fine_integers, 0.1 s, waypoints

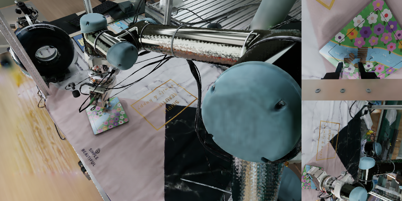R 615 211 31, 0 7 -100, -60 80 6, 28. Camera 128 376 696, 46 -39 -80, -63 -78 3
61521,21129,3122,-9838,29581,1026,2813

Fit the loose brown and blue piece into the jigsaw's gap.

60845,22323,3059,-13523,27926,1185,2215
